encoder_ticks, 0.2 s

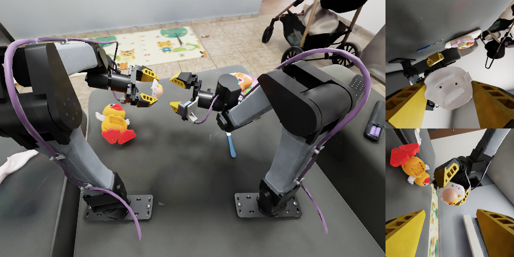R joints 26 105 37 71 -49 -77, 321 66 184, 25 97 5, 15 -9 98, 87. L joints 9 101 75 -66 68 -66, 332 130 189, 14 -91 -38, 94 0 35, 67. Camera -102 14 570, 58 -2 -81, -2 -100 1
2345,3239,2474,2857,1490,1168,87,2155,3193,2901,1296,2817,1300,67

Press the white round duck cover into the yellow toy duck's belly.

2350,3264,2493,2907,1459,1151,88,2155,3193,2901,1296,2817,1300,62
